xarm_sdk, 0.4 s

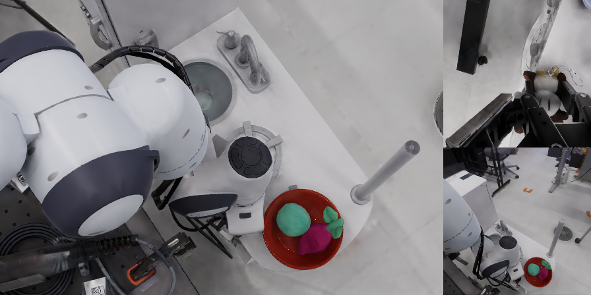R 482 -80 22, -11 -4 -99, 93 34 -12, 33. Camera 373 -220 1232, 13 21 -97, 85 -53 0
arm.set_servo_cartesian([482.4, -80.2, 21.6, -173.0, 0.1, 109.8])
arm.set_gripper_position(319)

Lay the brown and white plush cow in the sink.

arm.set_servo_cartesian([495.7, -68.1, 57.4, -173.1, -0.3, 110.0])
arm.set_gripper_position(3)
